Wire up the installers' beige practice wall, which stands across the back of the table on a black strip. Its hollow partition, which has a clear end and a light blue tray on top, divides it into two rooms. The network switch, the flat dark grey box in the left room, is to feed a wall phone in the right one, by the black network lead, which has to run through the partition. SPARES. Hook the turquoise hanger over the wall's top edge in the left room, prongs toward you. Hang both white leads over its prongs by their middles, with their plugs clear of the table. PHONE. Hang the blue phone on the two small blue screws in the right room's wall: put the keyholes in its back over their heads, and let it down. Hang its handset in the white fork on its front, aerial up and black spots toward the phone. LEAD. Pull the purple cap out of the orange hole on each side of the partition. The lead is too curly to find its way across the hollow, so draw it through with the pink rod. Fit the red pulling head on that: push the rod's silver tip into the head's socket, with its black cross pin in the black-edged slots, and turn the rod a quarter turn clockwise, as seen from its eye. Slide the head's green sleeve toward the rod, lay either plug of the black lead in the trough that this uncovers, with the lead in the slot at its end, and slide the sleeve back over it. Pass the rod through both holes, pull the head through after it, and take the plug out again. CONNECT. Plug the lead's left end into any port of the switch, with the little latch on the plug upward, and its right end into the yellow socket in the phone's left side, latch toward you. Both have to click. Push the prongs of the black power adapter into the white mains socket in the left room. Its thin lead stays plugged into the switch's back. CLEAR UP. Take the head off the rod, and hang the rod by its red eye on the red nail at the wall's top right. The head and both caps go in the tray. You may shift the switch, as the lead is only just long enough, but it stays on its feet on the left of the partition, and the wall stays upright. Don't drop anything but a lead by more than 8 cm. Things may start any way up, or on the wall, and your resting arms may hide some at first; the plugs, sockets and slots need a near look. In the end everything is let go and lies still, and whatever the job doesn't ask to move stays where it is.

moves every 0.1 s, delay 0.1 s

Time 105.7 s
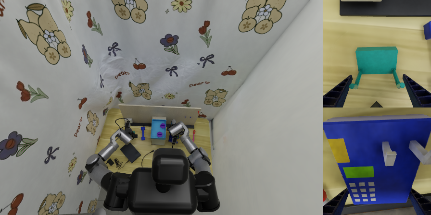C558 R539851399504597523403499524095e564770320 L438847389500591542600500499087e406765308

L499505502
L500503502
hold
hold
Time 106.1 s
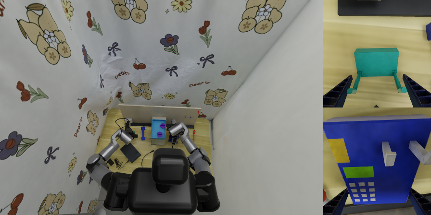C558 R539851399504597523403499523095e564770320 L438849390500591542600500499087e407765308

R500500500500500500460 L499500500500500500460
R500500500500500500460 L499500500500500500460
R500500500500500500460 L499500500500500500460
R500500500500500500460 L499500500500500500460
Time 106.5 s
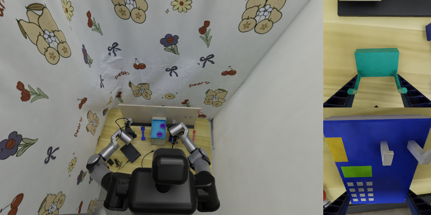C558 R539851399504597523403499523084e564770320 L438849390500591542600500498066e407765308

R500500500500500500460 L499500500500499500460
L499500500500499500460
hold
hold
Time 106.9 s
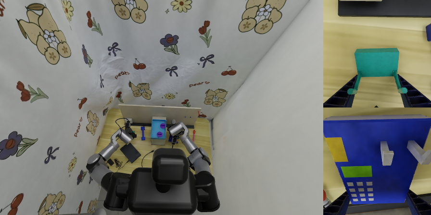C558 R539851399504597523403499523084e565770320 L438849390500591542600500499066e407765308

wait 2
R503488495 L501482496501500500490
R507475491500498500490 L502465492502500500490
R506475494500493501490 L506459500508501499490
R504482497499489501490 L511464507513502499490
R503490498499492501490 L510477506510502500490
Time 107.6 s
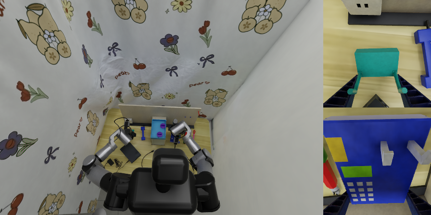C558 R541843397503597523401499516084e570771319 L438836390500587549600500499066e402762305

R503491500499490501490 L511477508511501499490
R503491500499486502490 L511471512514500499490
R505492502499489501490 L510476509511501500490
R503492502499489501490 L510476509512501500490e501508490
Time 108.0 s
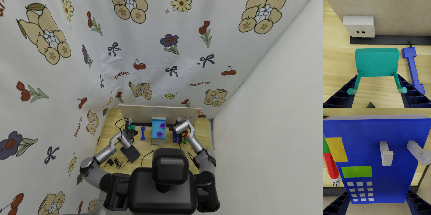C558 R542840397497598521400498499084e575769319 L442826394501578563600500499066e400762302

R502491501499486501490 L511471512515501499490e502511488
R505492502499489501490 L512478508511501498490
R503492502500489501490 L511477509511501499490
R503492502501487501490 L512471512514501499490
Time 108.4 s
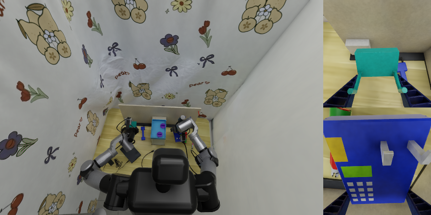C558 R543837397493598519402496481084e578767320 L446816398502565576600500498066e400765299

R503493502501489501490 L512476509511501499490
R502494502502489501490 L511477508511501499490
R502494502502487501490 L512471511515501499490
R503496501502490501490 L511477508512501499490
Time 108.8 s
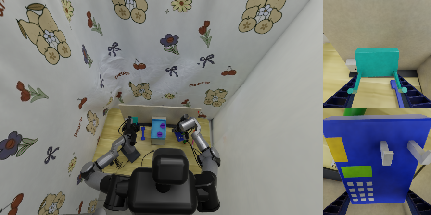C558 R544834397488597519407496463084e581766320 L449805403503550587600500497066e401767297

R503497501503490501490 L511478508511501499490
R502497500504487501490 L511471512514501499490
R502498500503490500490 L511476509511501499490
R502499501504490500490 L510477509511500499490e513514496
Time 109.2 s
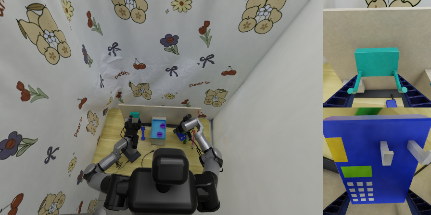C558 R545833398485597521415498447084e585765319 L453794407504533594600500496066e405772295

R501500501506487501490 L512471512514500499490e517517496
R502501499505490501490e506507491 L509478509511501499490
R501501499505490501490e506507490 L508478509511501500490
R500500500507487501490 L509472511514500500490
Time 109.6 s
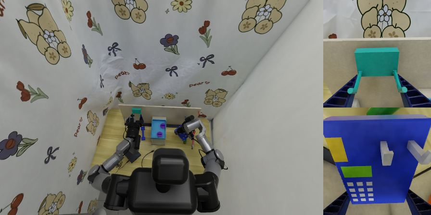C558 R545833398480595525425502434084e587767316 L457783412505516599600500495066e410776294

R502500500506490501490 L510478509511500499490
R502501500506489501490 L505491505505500499490
R501500501508485501490 L502497502
R503501500509485501490 L501499500
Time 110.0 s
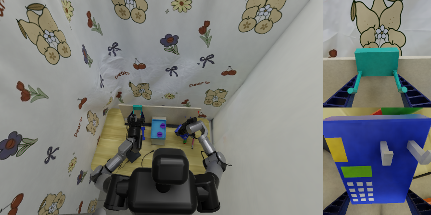C558 R545833398474592531439509421084e591768313 L460777414505504600600500495066e414779294

R503501500509485500490
R502501500509485499490
R502501501509486499490
R502502500509486498490
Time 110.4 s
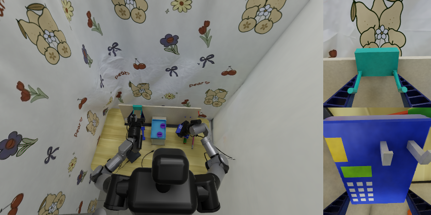C558 R546833399467587536459522411084e594768310 L460777414505504600600500495066e414780294

R503502500510486497490
R502502501510487496490
R502501500510488496490
R501500500510488495490
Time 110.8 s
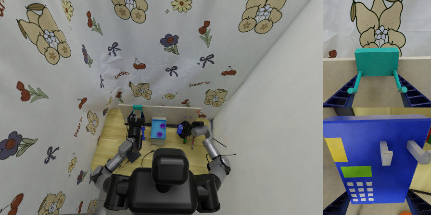C558 R546834399464583542479537409084e596769308 L460777414505503600600500495066e414780294

R502501501510488494490
R500501501511488493490
R501501501511489492490e501505492
R501501501511490491490e501506492
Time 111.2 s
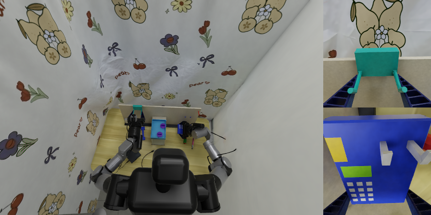C558 R547834400464580548500552414084e598769305 L460777414505503600600500495066e414780294

R500500502511491491490
R499500501512491490490
R500501501512491490490
R499501501513491489490
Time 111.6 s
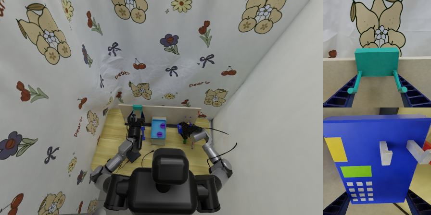C558 R547835401469576557520564426084e599771302 L460777414505503600600500495066e414780294

R501501501514492489490
R499500500513492489490
R500501500513493489490
R499500501513492489490
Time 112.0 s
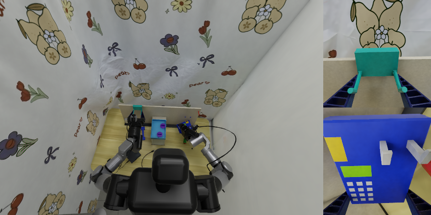C558 R548835402474569568539572443084e599773298 L460777414505503600600500495066e414780294

R498502500513492489490
R499500501513493489490
R498501500513493489490
R499501501513492489490
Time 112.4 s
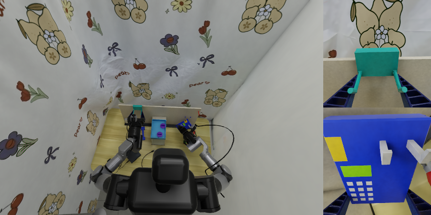C558 R548835403477559578558572462084e598777293 L460777414505503600600500495066e414780294

R499502500513492489490
R502503500512493489490
R502503500511494489490
R505501502511495488490
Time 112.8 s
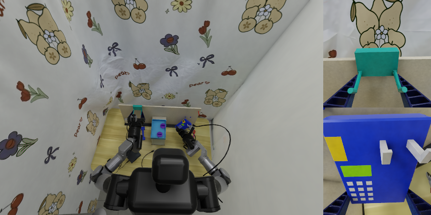C558 R547835403477547585573566483084e596780288 L460777414505503600600500495066e414780294

R505501501510496487490
R508502500508497487490
R508501500508498487490
R510501500507499485490e487509488
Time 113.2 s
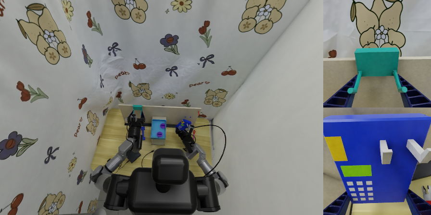C558 R550835404480539590586552497084e592784284 L460777414505503600600500495066e414780294

R510501499505499485490
R513500499504500485490
R513499500504501484490
R513500499503502485490
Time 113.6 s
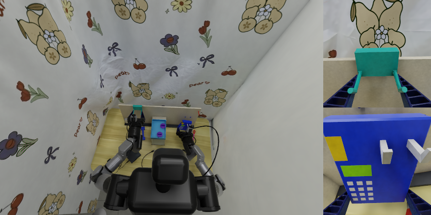C558 R554836404488536593595530501084e588786281 L460777414505503600600500495066e414780294

R513500499502503487490
R510500499501503490490
R507499499501502493490
R507499500501502494490
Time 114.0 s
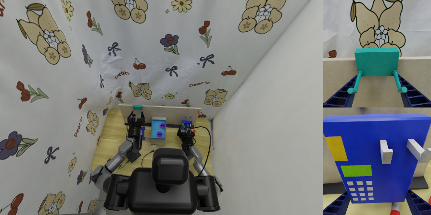C558 R558836404497535594599513499084e585788279 L460777414505503600600500495066e414780294

R507499499500502494490
R506500499500502494490
R506499500500502494490e493503498
R506500499500502495490
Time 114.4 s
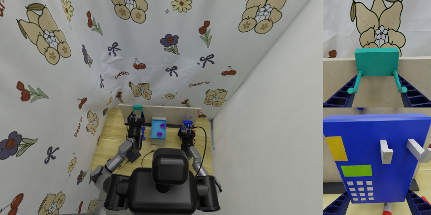C558 R561835403502535594600503496084e583789279 L460777414505503600600500495066e414780294

R505501499500502497490
R502501499
hold
hold
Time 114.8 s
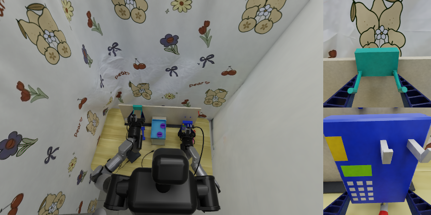C558 R562835403505535594600500494084e581789278 L460777414505503600600500495066e414780294

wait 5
L500500502
L500500505
L500499507
L500499505
L500499505
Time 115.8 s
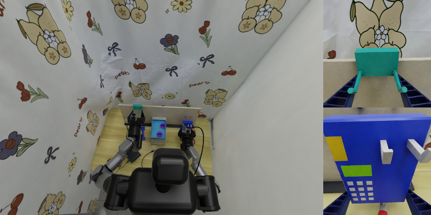C558 R562836403506535594600500494084e581789278 L460777416505503600600500495066e414779295

L500500506500501500490
L500499506
L499499505
L499499505
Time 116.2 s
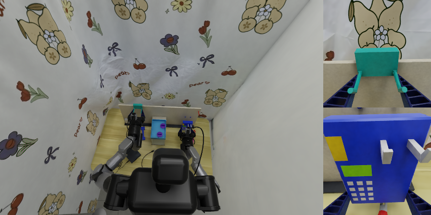C558 R562835403506535594600500494084e581789278 L460777418506503600600499494066e414779297

L500499505
L500499504
L500499503
L500500503
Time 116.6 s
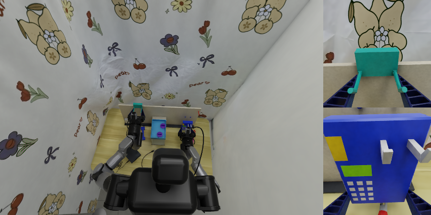C558 R562835403506535594600500494084e581789278 L460777419506503600600500494066e415779298

L500500503
L500500503
L500499503
L500499503
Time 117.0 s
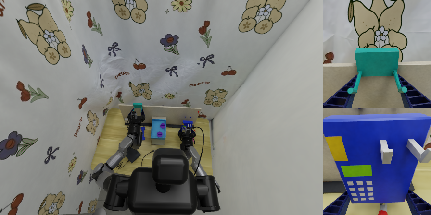C558 R562835403506535594600500494084e581789278 L460777420506503600600500494066e415779298

L500499503
L500500500
hold
L500500499
hold
L500504500
L500507500
L499511500
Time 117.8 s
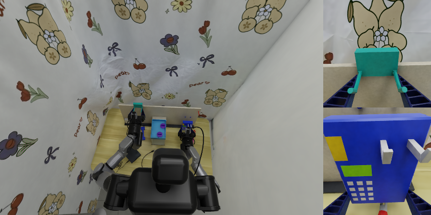C558 R562835403506535594600500494084e581789278 L460777420506503600600500494066e415779298

L499510500
L499509500
L500505500
L500505500
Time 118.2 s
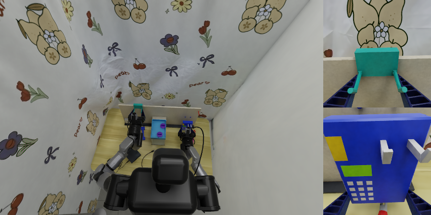C558 R562835403506535594600500494084e581789278 L460780420506503600600500494066e416780297

L500507500
L499508500
L499508500
L499506500
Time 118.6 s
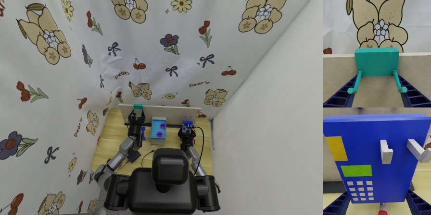C558 R562835403506535594600500494084e581789278 L460782420506503600600500494066e417781296

L500503500
hold
hold
hold
L500501500500500501521
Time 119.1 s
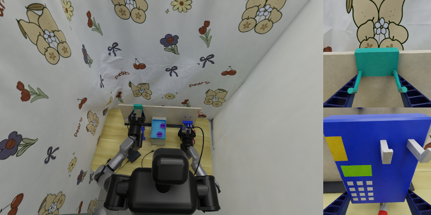C558 R562835403506535594600500494084e581789278 L460783420506503600600499494066e417781296

L500501500500500501521
L500501500500500500518
hold
hold
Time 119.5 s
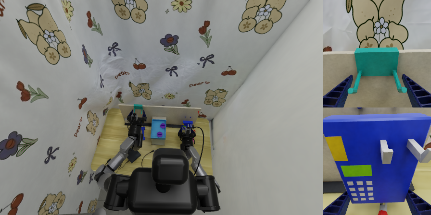C558 R562835403506535594600500494084e581789278 L460783420506503600600500494085e417781296

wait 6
R501490508502499500490
R503480517504499500490
R503474522506499500490
R501475522506499500490
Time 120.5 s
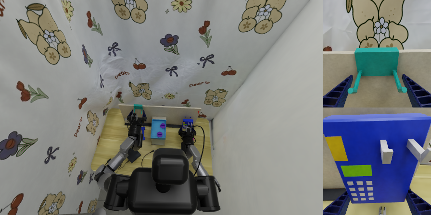C558 R563831407505531595600500495084e582789281 L460783420506503600600500494085e417781296

R502486515503499500490
R501494510
R501500506
R499500506
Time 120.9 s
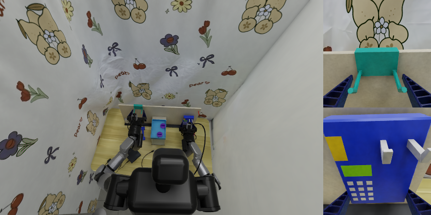C558 R564826413504527596600499496084e582788284 L460783420506503600600500494085e417781296

R499500506
R499500506
R499499506
R499500504
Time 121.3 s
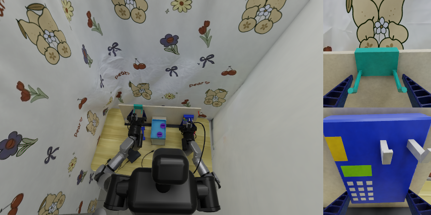C558 R564826415504528596600499496084e582787286 L460783420506503600600500494085e417781296

R499499503
R499499502
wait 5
R499500500499500500490
R499501499498500500490
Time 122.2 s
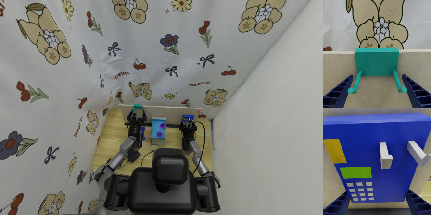C558 R564826415504528596600499496084e582787287 L460783420506503600600500494085e417781296

R499503499
R499505499
R500507499
R501507499
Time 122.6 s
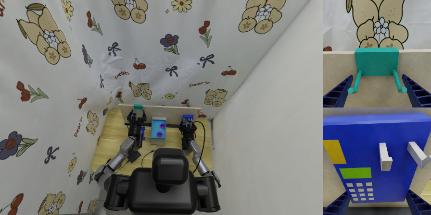C558 R563827415504529596600499496084e582787287 L460783420506503600600500494085e417781296

R501507498500500500490
R501507497501500500490
R501506497
R501506497
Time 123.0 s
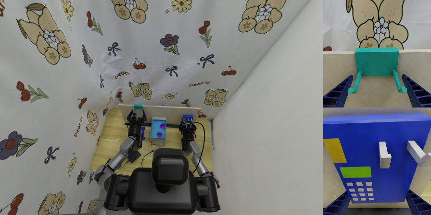C558 R563827415503527596600499497084e581788287 L460783420506503600600500494085e417781296

R501505497
R501505497
R501505498
R501505498
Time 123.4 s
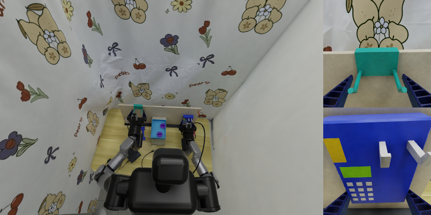C558 R563827415503527596600500497084e580788287 L460783420506503600600500494085e417781296

R501505498
R501505498
R501503498
R501500498
R501498499
R501497499
R501495500
R501493501
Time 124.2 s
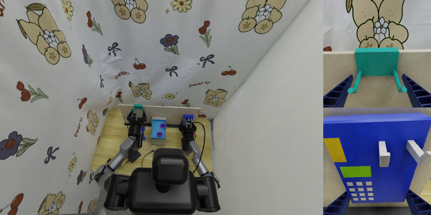C558 R563827415504528596600500496084e581788287 L460783420506503600600500494085e417781296

R501494501
R501494502
R501494502
R501494502
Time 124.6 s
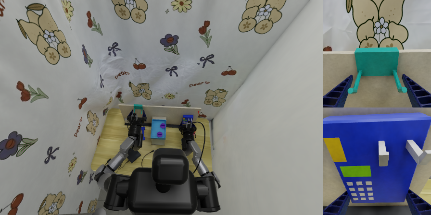C558 R563827415504529596600500496084e582787287 L460783420506503600600500494085e417781296

R501494502
R501494502
R501494502
R501494502
R501494499
R501493495
R501493494
R500492495
R500492500
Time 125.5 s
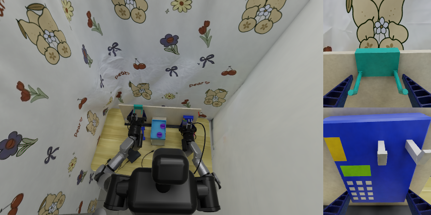C558 R563827412504529596600500496084e583788285 L460783420506503600600500494085e417781296

R501493505
R501493508
R501493509
R501494508
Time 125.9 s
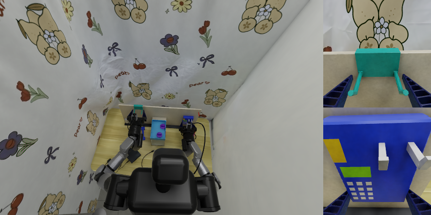C558 R563826413504529596600500496084e583787285 L460783420506503600600500494085e417781296

R501494510
R500500500500500500490
R500500500
R499497497
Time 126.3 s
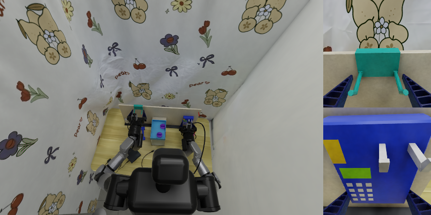C558 R564827413504529596600499496084e583787286 L460783420506503600600500494085e417781296

R499498497
R500498498
hold
hold
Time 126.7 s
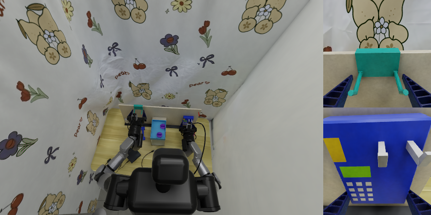C558 R564827412504529596600500496084e583787285 L460783420506503600600500494085e417781296

R500500500
R500501500
R500502500
R500503500
R500503500
R500504499
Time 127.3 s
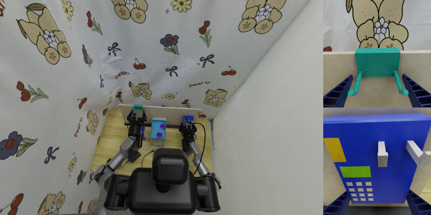C558 R564827413504529596600499496084e583788285 L460783420506503600600500494085e417781296

R500505499
R500505499
R500506498
R500507498
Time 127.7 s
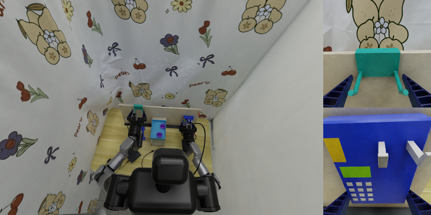C558 R564827413503528596600500497084e582788285 L460783420506503600600500494085e417781296

R500506498
R500505498
R500505498
R500505498
R500505498
R500504498
R500504498
R500504498
R500504499
R500504499
R500504499
R500503499
R500503499
R500503499
R500503499
